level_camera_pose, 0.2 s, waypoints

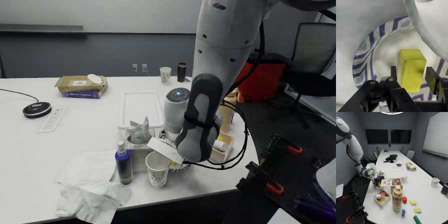R 52 574 527, 4 97 22, -85 -8 51, 47. Camera 605, 2 56 83, 100 -4 0
R513643382504597522415492551047

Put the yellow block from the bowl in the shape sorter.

R513643382504597522415492552006
